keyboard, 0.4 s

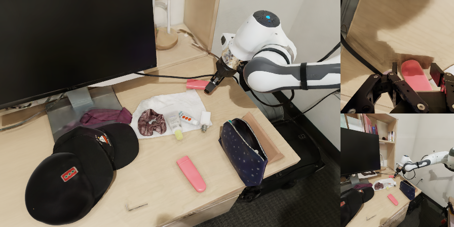R 158 668 644, -27 94 20, -58 1 -82, 59. Camera 686, 0 79 61, 100 0 0

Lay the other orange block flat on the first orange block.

> x1
